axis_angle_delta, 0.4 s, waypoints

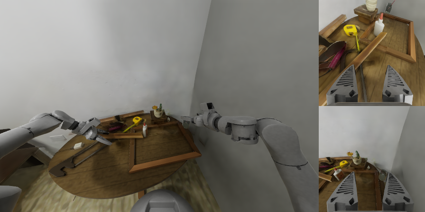R 545 -198 301, 83 21 -51, 24 -97 0, 119. L 513 424 101, 25 -49 -84, -82 -57 8, 119. Base. Camera 50 22 706, 84 -1 -54, -1 -100 0

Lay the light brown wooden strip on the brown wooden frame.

right position: 0.0 0.0 0.0; rotation: -0.03 0.05 -1.00 0.1; gripper: 11.9
left position: 2.7 -2.5 -2.2; rotation: 0.52 -0.11 -0.85 17.8
base: 0.0 0.0 0.0
